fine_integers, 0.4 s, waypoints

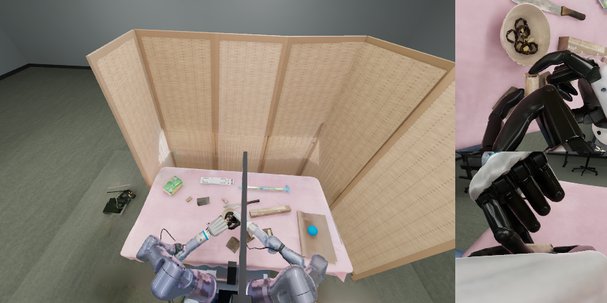R 343 46 129, -33 88 -34, 93 36 0, 48, tips -11 90 121, -24 130 139, -28 80 91, -40 81 72, -56 80 65. L 341 50 126, 22 -54 -81, 29 -76 58, 20, tips 28 95 108, 52 117 129, 42 81 77, 52 80 59, 66 80 48. Camera -103 27 1233, 69 4 -72, 8 -100 2
34337,4584,12942,-11358,-16568,-7981,4816,-1098,9004,12104,-2359,13050,13886,-2846,7952,9051,-3981,8113,7216,-5645,7975,6544,34108,5021,12639,24826,4579,1622,1965,2803,9543,10799,5166,11703,12865,4178,8132,7656,5173,8011,5876,6577,8039,4805

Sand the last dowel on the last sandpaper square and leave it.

34337,4584,12942,-11358,-16568,-7981,2956,-1106,8981,12132,-2359,13051,13886,-2850,7952,9060,-3978,8114,7210,-5645,7975,6543,34108,5021,12639,24765,4487,1563,5272,3111,9154,11444,5214,12434,13059,4172,8134,7646,5171,8012,5874,6577,8039,4805
